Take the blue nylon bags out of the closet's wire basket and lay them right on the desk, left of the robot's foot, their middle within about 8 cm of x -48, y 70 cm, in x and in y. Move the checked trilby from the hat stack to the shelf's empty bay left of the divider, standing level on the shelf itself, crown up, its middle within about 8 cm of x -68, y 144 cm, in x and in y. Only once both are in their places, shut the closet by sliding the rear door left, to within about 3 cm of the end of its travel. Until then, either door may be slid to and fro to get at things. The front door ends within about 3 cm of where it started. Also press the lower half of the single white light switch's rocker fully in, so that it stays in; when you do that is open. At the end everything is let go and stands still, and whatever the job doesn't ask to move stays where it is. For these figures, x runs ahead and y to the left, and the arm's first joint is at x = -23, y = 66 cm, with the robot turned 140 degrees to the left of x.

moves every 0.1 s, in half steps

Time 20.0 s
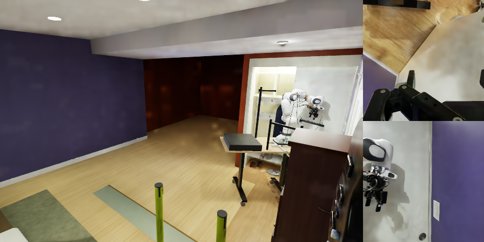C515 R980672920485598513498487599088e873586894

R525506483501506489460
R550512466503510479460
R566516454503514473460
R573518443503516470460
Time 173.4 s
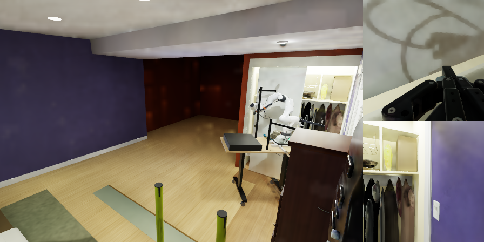C515 R828680999548549572467587463000e876600939

R432450574539486463500
R431450572539486463500
R446468551526490475500
R461486529514492485500
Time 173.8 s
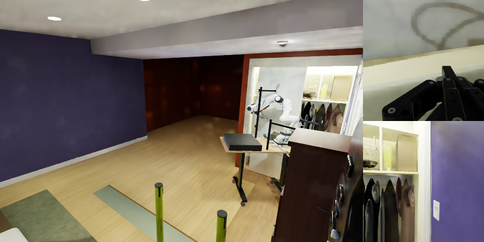C515 R821673999551527582482596479000e870606945

R477496513505494493500
R486494505500494494500
R487492501500494494500
R486494499500494494500
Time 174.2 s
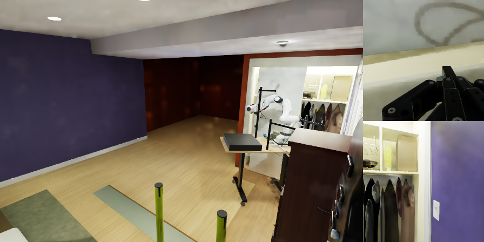C515 R820673999551525582483597481000e869607947

R486498496499494496500
R489500497499496496500
R495502497
hold
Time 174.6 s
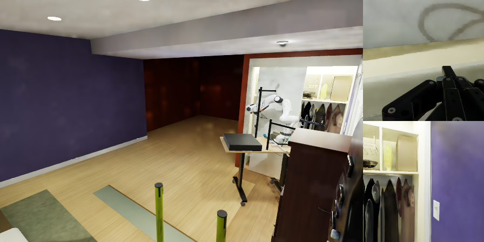C515 R818672999550524583485597481000e868607947

hold
hold
hold
hold
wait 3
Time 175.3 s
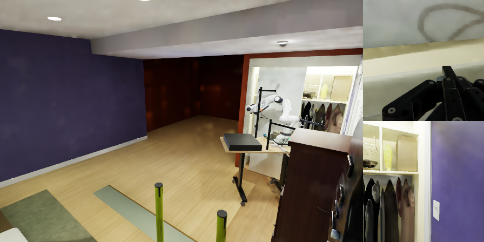C515 R818673999550525583486597480000e868607947

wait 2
R510492520504498496500
R516484542510496491500
R525480561513496488500
R526482571515496490500
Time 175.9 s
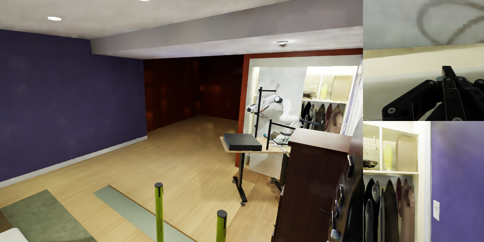C515 R821670999549518585491598484000e869608947

R520488571512496492500
R514494567510498496500
R512498559
R510500553
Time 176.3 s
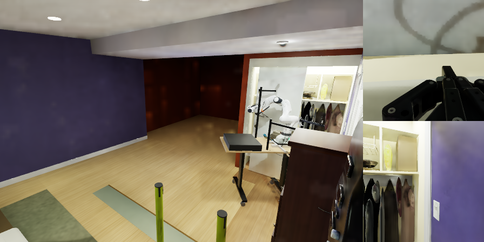C515 R826669999549510587496599490000e870611951

R510500547
R509500543
R508502539
R502502530
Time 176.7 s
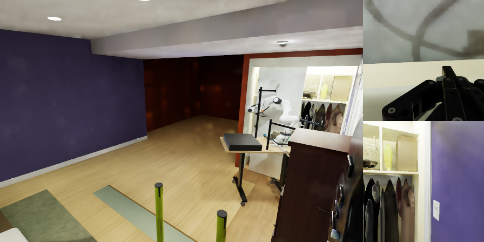C515 R829668999549510587496600491000e870612952

R501502528
R503502527
R505502530
R507502532
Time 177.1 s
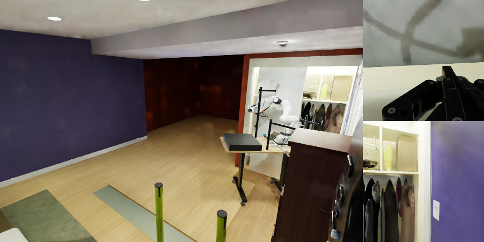C515 R830668999549509587496600492000e870613953

R507504529
R503504524
R499504520
R496502517
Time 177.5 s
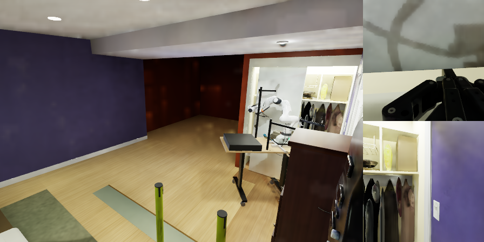C515 R831669999549510587496600491000e870614954

R495502515
R495502515
R496502514
R497502508
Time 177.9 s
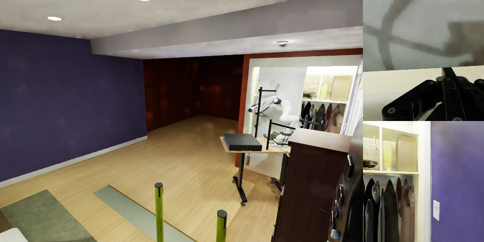C515 R831669999549510587495599491000e870614954

R498502504
hold
hold
R497498497
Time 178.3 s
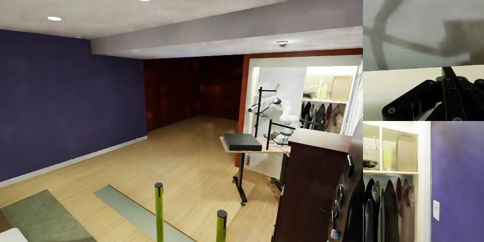C515 R831669999549511587495599491000e870615955

R497498497
hold
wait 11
R512500492
R519500486
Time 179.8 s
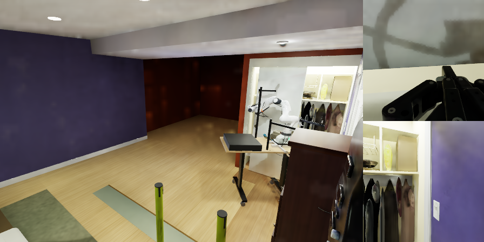C515 R831669999549511587495599491000e871615955

R527500479
R531498472
R533496465
R533494462
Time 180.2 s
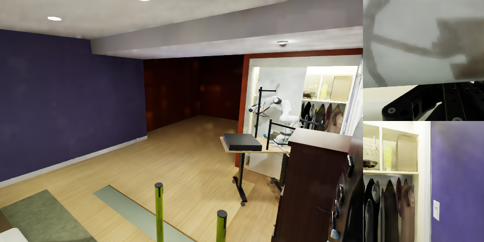C515 R835669999550511586496599490000e872614954

R534494460
R534496460
R545496455501500504500
R554498452501500507500
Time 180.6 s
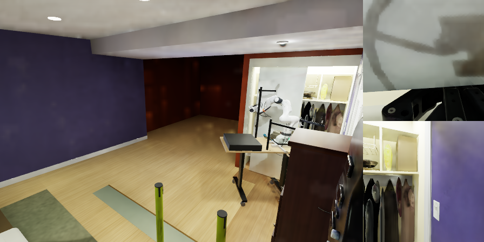C515 R837669999548511587496599490000e874611951

R564498449502502511500
R571498445500504516500
R584498438500508518500
R596498433500512521500
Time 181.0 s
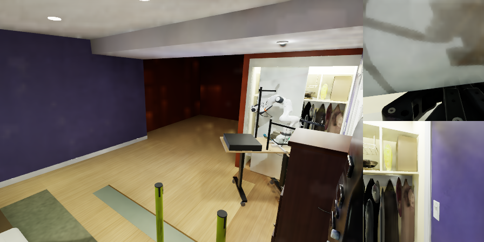C515 R839669999545514588489599490000e876607947

R611498423501518526500
R624498417501520528500
R634498410502522530500
R621498422501520523500
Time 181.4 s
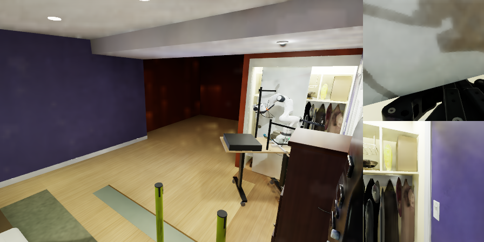C515 R846669999545520587476597489000e879601941

R627498420503524524500
R629498420504526529500
R634498419505526533500
R640494413510530539500
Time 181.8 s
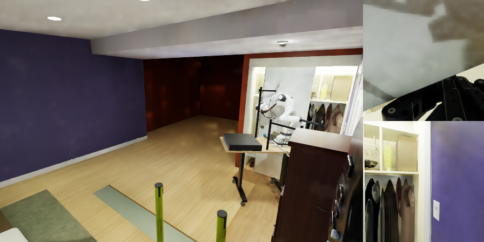C515 R854669999546526585463593492000e880596933

R625494427508528530500
R631492421511532533500
R635490420513536536500
R638486418516540542500
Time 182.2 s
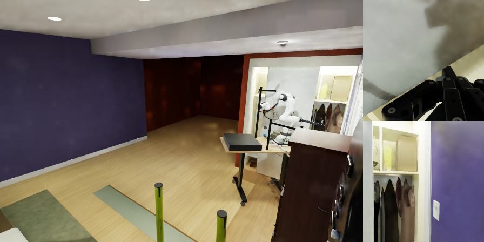C515 R863668999549530582448585500000e880592925

R643484414519542545500
R626486428515536532500
R631484424515538532500
R632482420516540534500
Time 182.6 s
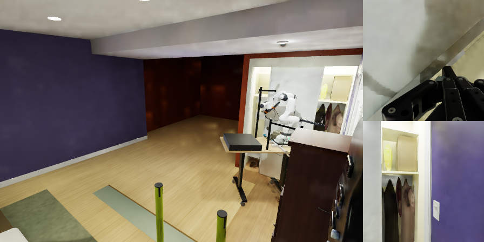C515 R872667999553535578434574512000e879589917

R635480417517542541500
R638480412520544544500
R621482425517536531500
R625482421517538531500
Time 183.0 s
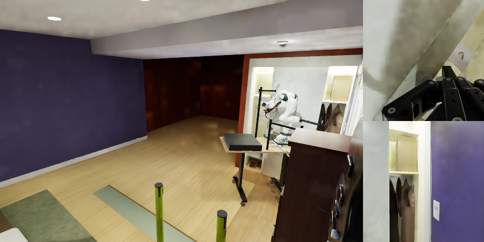C515 R881666999555540573423559525000e877587910

R628480418516540534500
R628480413519542539500
R631478410522544542500
R635478405522544542500
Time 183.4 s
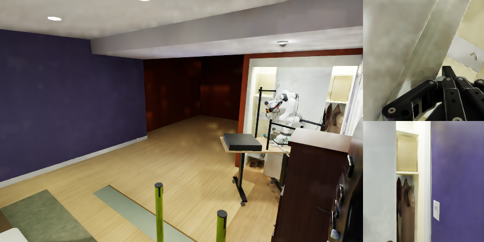C515 R890664999556546569417541539000e876586903

R617482418517536531500
R618482414515538529500
R620480412516540534500
R623478407519542539500
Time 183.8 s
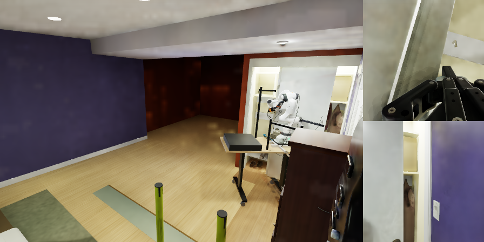C515 R899663999556552565418523552000e874586896

R626476401520542541500
R629476399516540534500
R609480412513532521500
R607478410510528515500
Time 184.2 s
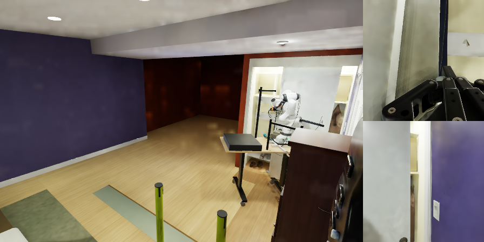C515 R910661999554557562422506562000e873586889

R600478414506524510500
R593476418505520509500
R588476422504518504500
R585474424504516504500
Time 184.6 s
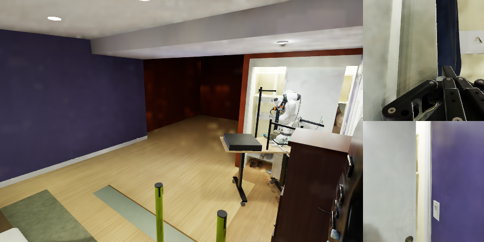C515 R918659999555558560426502567000e872586884

R585474424504514502500
R585474424504512502500
R587474423503512500500
R588472422503512500500
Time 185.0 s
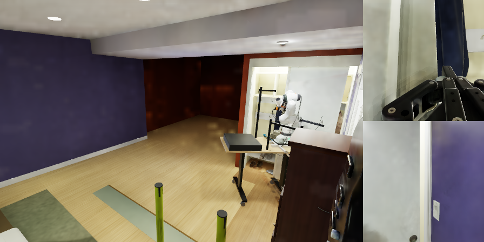C515 R924658999555558560426501567000e871587880

R590470420501514499500
R591470419501514499500
R578474431501514499500
R576474432503512500500
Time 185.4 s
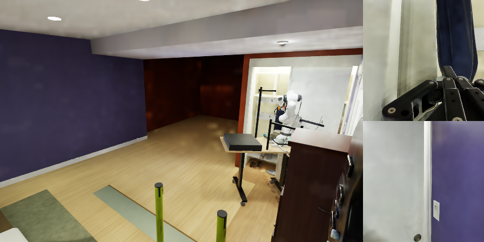C515 R931656999556558559427501569000e871587877

R570476435503512500500
R564478440503510500500
R554482447503510500500
R550482451503510500500
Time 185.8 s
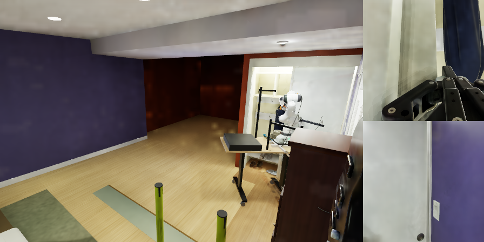C515 R936654999557558558428502570000e870588875

R547484453504510502500
R545486455503508503500
R545486455503508503500
R545486455501508501500
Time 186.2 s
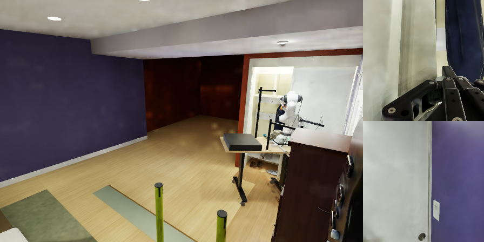C515 R938654999557558558428501570000e870588874

R547484453501510501500
R544484456503510500500
R539484460504510502500
R539486460504510502500
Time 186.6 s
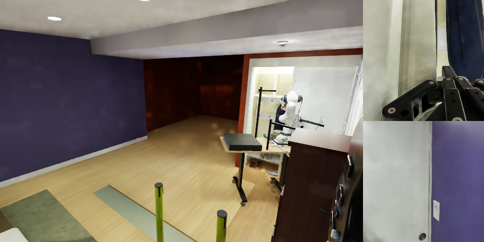C515 R939654999557558558428502570000e870588873

R539486460504510502500
R539486460504510502500
R539486460504510502500
R539486460504510502500
R539486460504510502500
R510490469504510502500
R481492479503510500500
R473494481504510502500
R446508487501508507531
R428522489501508513531
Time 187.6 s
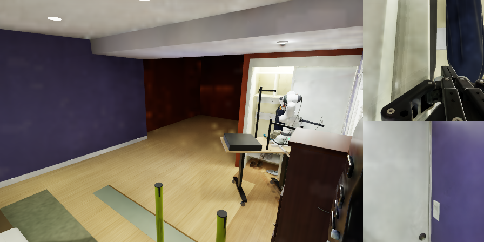C515 R934653999558558557429502570008e868589872

R433526490499508514528
R435542475494506524518
R443558460490506533509
R453558453490504533500
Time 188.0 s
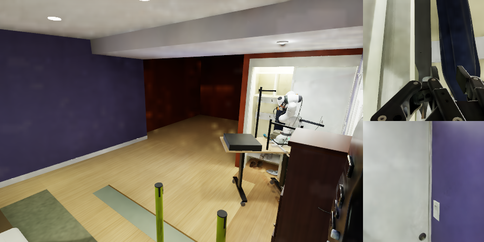C515 R925659999553566553430498572031e870589869

R457564445487502536500
R457570439485502540500
R462562445487502536500
R474562438486500539500
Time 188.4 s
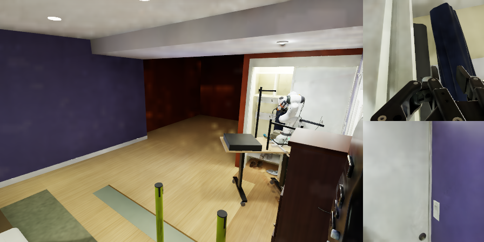C515 R920669999542577548431492572031e875590865

R487562428486500542500
R496556432488500538500
R507550427488498538500
R516548424489496536500
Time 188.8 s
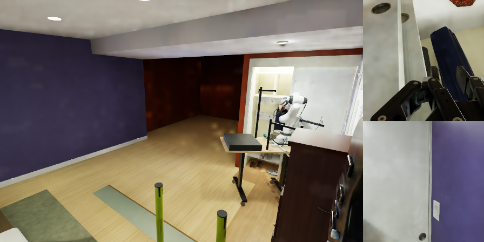C515 R922677999528587541433487573031e881592861

R522548419489496539500
R514536437492498531500
R511536437492496531500
R512538436492496534500
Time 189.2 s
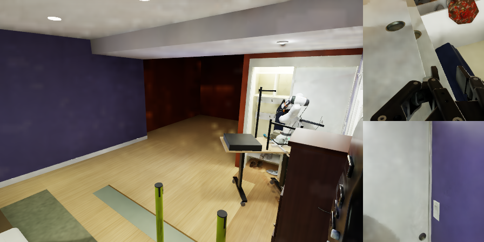C515 R928683989516592536434483573031e885594856

R520542429491496538500
R512534444494496532500
R510534445494496532500
R509538444494494532500
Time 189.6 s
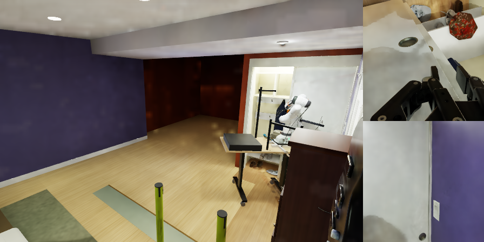C515 R934689979503595531435478573031e889596853

R516544437492494536500
R511534453495496531500
R507540456497492530500
R498550459497486530500
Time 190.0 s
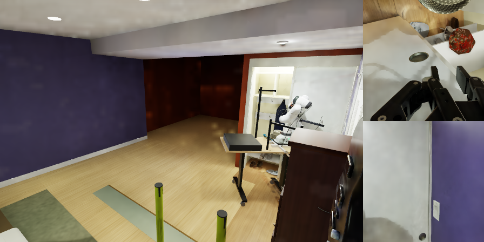C515 R938696970490595528435472571031e892597851

R496562453495482531500e549506504
R496552466497486527500
R488558471499484523500
R479566473500480521500
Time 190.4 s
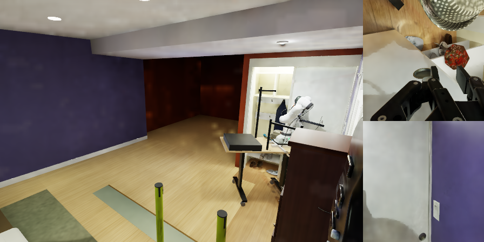C515 R938704963478594526432466565031e897598851

R472578469500476521500
R473566476500482518500
R466570480502480517500
R460574482505478514500
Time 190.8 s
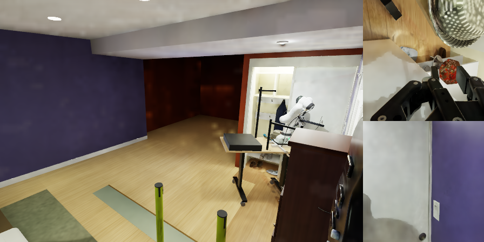C515 R935714958468592523427461556031e902598853

R454586482508476515500
R460572488506482510500
R461574486506482510500
R460578485506480510500
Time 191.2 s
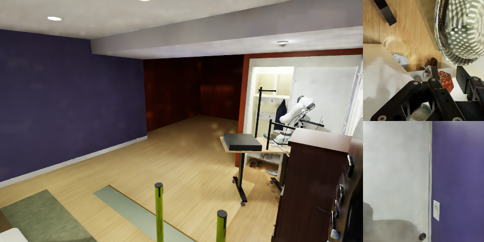C515 R930724955461590521422456545031e907598856

R459584481508478512500
R464574484504482510500e545494554
R468566485504484507500e542494554
R474558489502486506500
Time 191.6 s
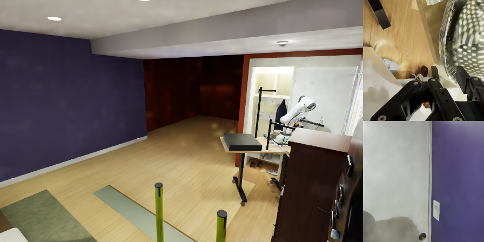C515 R926734952455587519420451534031e914599860

R475554487502488506500
R477548489501490507500
R479540492501494507500
R482534495501496504500
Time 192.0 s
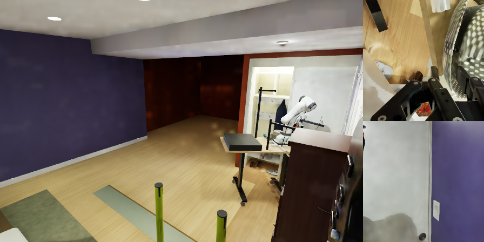C515 R923739951452586517419449528031e918599864

R486528496501498504500
R488526495500498503500
R488526495500498503500
R489526494500498503500
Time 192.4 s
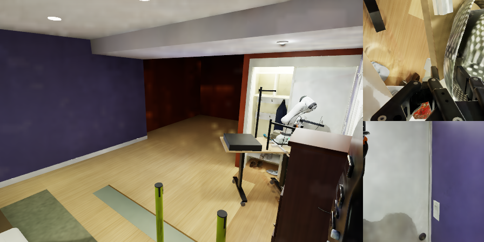C515 R922743950450585517419447524031e921600866

R490522495
R495516497
R496512498
R497510497
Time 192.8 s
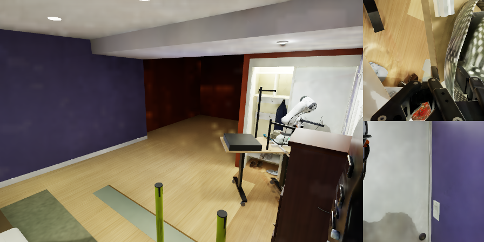C515 R921744949449584517419446523031e922600867

R499508499
R499508499
R497506500
R497504500
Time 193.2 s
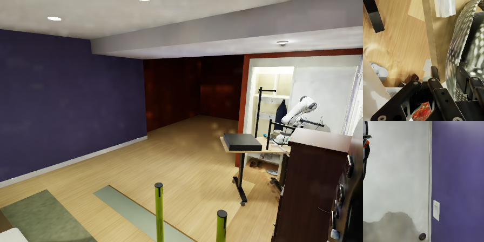C515 R921745949449585517419447523031e923600867

hold
hold
hold
hold
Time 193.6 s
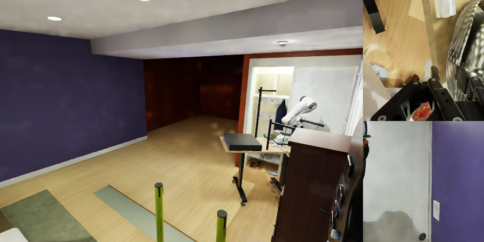C515 R921745949449585516419447524031e923600868

hold
hold
R487518503
R475536508
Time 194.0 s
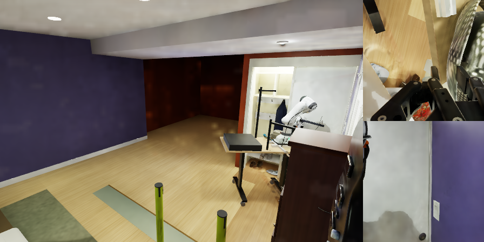C515 R921746950450585517419447524031e924600869

R475534508
R470536508
R473534508
R474536507
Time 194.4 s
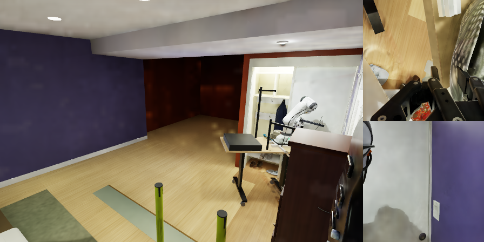C515 R918752951450585517419447525031e928602874

R478526506
R478522506
R480518507
R478518509
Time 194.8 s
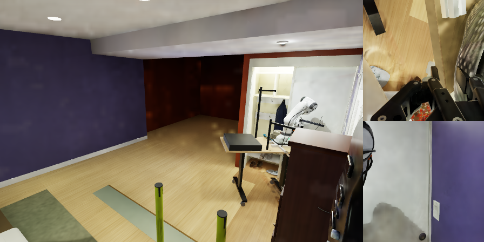C515 R916755951450585516418448525031e931603878

R475518508
R475518508
R475518508e536534487
R477516510e535534482
